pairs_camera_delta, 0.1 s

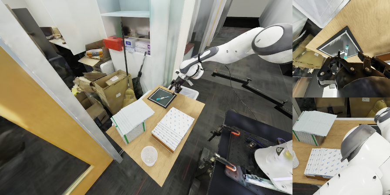R 241 -53 966, -45 72 53, 24 67 -70, 74. Camera 753, -5 -71 -70

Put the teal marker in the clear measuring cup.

position x=-25 y=+33 z=+23 rotation rx=+0.4 ry=+0.6 rz=+0.0 grip=-29
